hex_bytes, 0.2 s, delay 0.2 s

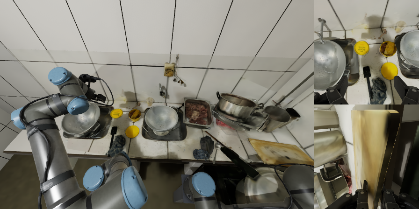R 1046 906 223, -27 56 78, -5 80 -60, 23. L -374 554 523, 3 90 44, 99 1 -10, 88. Camera 984, 1 75 67, 100 -1 0

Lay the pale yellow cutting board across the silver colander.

8057627DE84C7FF776FE982081C8087E47E5825000
